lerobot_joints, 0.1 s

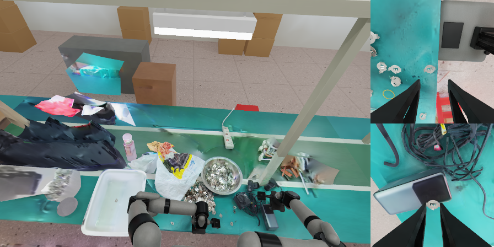R joints -49 77 -66 -90 1 12 -55, 370 -448 84, -1 0 -100, 98 -22 -1, 20. L joints -44 20 -84 -113 50 83 10, 236 -24 46, -1 0 -100, -100 -4 1, 40. Camera -82 54 1170, 70 3 -71, 7 -100 3
{"right_j1.pos": -48.6, "right_j2.pos": 76.7, "right_j3.pos": -65.6, "right_j4.pos": -89.5, "right_j5.pos": 1.0, "right_j6.pos": 12.3, "right_j7.pos": -55.2, "right_grip.pos": 22, "left_j1.pos": -44.3, "left_j2.pos": 19.8, "left_j3.pos": -84.4, "left_j4.pos": -112.8, "left_j5.pos": 49.6, "left_j6.pos": 83.1, "left_j7.pos": 10.1, "left_grip.pos": 45}

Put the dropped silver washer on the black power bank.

{"right_j1.pos": -48.7, "right_j2.pos": 76.8, "right_j3.pos": -65.7, "right_j4.pos": -89.7, "right_j5.pos": 0.5, "right_j6.pos": 12.2, "right_j7.pos": -54.9, "right_grip.pos": 10, "left_j1.pos": -44.3, "left_j2.pos": 19.7, "left_j3.pos": -84.5, "left_j4.pos": -113.0, "left_j5.pos": 49.2, "left_j6.pos": 83.1, "left_j7.pos": 10.8, "left_grip.pos": 46}
